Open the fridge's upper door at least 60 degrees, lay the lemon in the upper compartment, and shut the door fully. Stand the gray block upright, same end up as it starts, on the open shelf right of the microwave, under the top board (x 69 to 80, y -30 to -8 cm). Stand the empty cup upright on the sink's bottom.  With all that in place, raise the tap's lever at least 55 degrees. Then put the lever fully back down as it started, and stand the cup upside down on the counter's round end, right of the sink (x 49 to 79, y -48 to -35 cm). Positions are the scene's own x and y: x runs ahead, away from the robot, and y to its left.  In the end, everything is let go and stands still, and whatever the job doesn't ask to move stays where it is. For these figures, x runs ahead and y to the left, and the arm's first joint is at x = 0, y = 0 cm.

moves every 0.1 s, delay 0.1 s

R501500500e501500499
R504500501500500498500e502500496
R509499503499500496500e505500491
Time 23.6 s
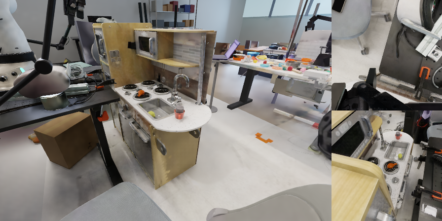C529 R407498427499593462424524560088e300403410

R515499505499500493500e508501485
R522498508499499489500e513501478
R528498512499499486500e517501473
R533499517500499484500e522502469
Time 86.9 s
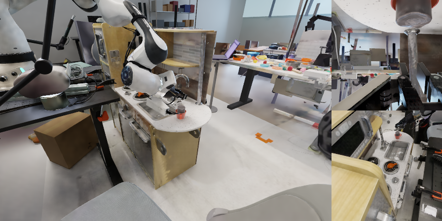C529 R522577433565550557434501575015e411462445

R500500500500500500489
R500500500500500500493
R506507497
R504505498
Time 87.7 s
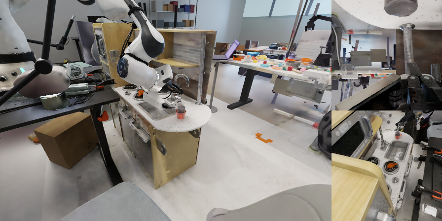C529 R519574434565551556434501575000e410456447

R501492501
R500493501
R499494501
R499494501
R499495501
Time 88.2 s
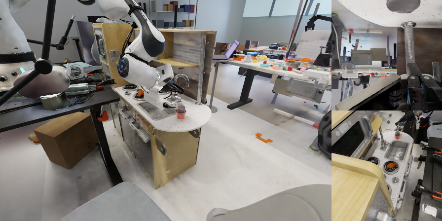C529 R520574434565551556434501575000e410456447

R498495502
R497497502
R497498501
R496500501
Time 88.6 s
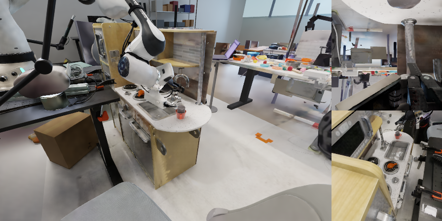C529 R521572435566550556434501575000e410456447

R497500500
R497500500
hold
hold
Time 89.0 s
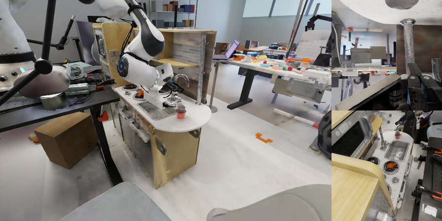C529 R520572434566550557434500576000e410455447

hold
hold
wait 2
R491505491497499502526
R482508481496499505526
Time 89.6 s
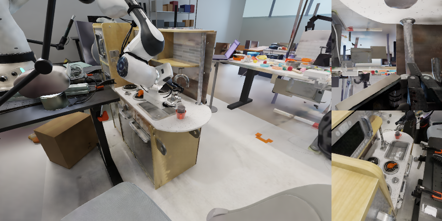C529 R520572435566550557435500576002e410455447

R476510473494498506540
R476509470494499507540
R479506474495499506532
R486503483497499504524
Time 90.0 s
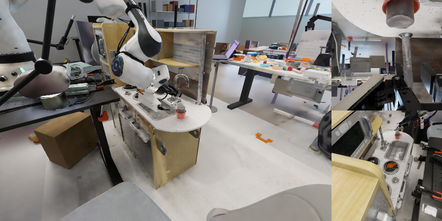C529 R513576428562556555434500575034e410454446

R489502487497499504540
R491502489498499503533
R492502489498499503525
R493501489498500503516
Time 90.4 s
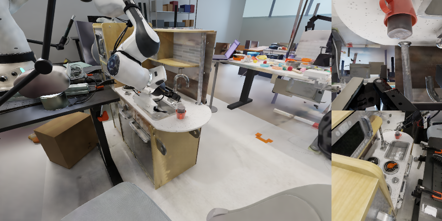C529 R510577424560559554433500574067e409453446

R493501489498500503508
R494500490498500503500
R494500490498500503500
R495500491498500503500
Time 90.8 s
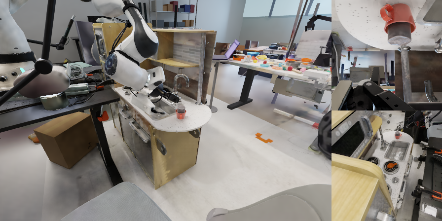C529 R507578422558561553433500574080e409453445

R497499493
R499498494
R500498496
R501498496
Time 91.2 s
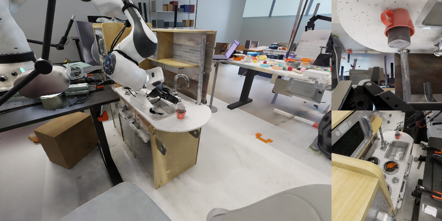C529 R506578421558562553433500574080e409453445

R501498497
R501498497
R501498497
R501499499
hold
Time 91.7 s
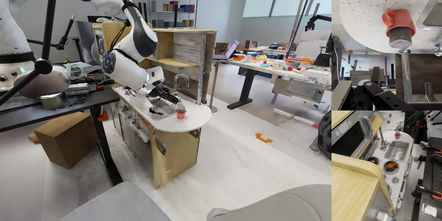C529 R506578420557563552433500574080e409453445

hold
hold
hold
R500502499
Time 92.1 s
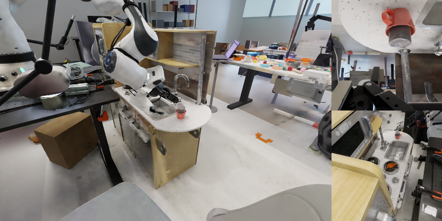C529 R506578420557563552433499574080e409453446

R500502498
R500502499
R500502499
R500502499
R500502499
R500502499
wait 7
R513507508503499496500
R524514516507499492500
R524514516507500491500
R529521518508500490500
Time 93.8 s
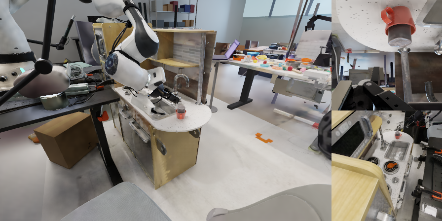C529 R508579422558561554433499574080e410455446

R531524518508500488500
R527517514507500490500
R525520512505500492500
R523520510503500494500
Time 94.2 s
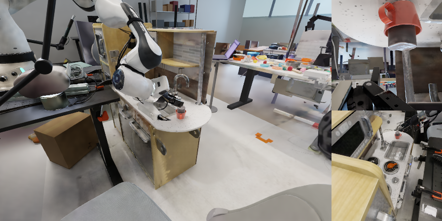C529 R514585427562554558433498574080e412463443

R521518510502500494500
R519518509501500495500
R517517507501501496500
R516515505500501496500
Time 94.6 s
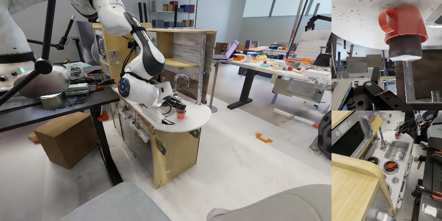C529 R518591431562551560432498573080e413470442

R514511503500502496500
R514510501500502497500
R513509501500503497500
R513509501500503497500
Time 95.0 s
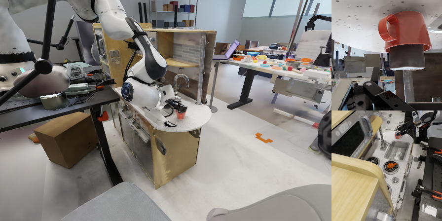C529 R519594432562550560431498572080e413474441

R511507501500503498500
R510507501500503498500
R511507501500503498500
R510506500500503498500
